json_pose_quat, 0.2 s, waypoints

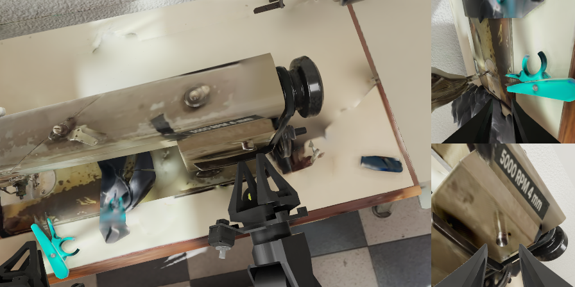R 467 -61 139, 100 4 0, 3 -64 77, 37. L 409 307 57, 81 -4 -59, -58 7 -81, 23. Camera 371 13 677, 25 -5 -97, -19 -98 0
{"right": {"position": [0.467, -0.061, 0.139], "rotation": [0.285, 0.635, 0.314, 0.646], "gripper": 0.037}, "left": {"position": [0.409, 0.307, 0.057], "rotation": [0.319, -0.599, 0.659, -0.324], "gripper": 0.023}}

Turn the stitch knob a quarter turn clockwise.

{"right": {"position": [0.475, -0.061, 0.137], "rotation": [0.283, 0.636, 0.311, 0.647], "gripper": 0.038}, "left": {"rotation": [0.319, -0.599, 0.660, -0.323], "gripper": 0.024}}
